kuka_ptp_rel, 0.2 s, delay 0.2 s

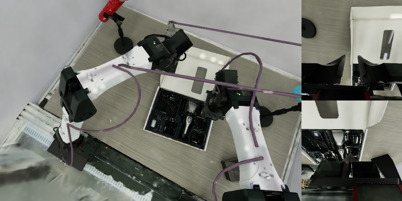R joints 24 115 98 -64 2 15, 354 -144 106, 16 3 -99, 16 -99 -1, 0. L joints -29 125 116 -54 -20 -32, 460 99 139, 54 9 -84, 15 -99 -1, 46. Camera 144 -3 770, 23 13 -97, 47 -88 -1

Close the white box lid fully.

R: PTP_REL {A1 -0.37, A2 -0.75, A3 0.85, A4 0.22, A5 0.37, A6 -0.56}
R: GRIP(40.0)
L: PTP_REL {A1 0.28, A2 0.84, A3 -0.31, A4 1.42, A5 0.28, A6 0.59}
L: GRIP(45.5)
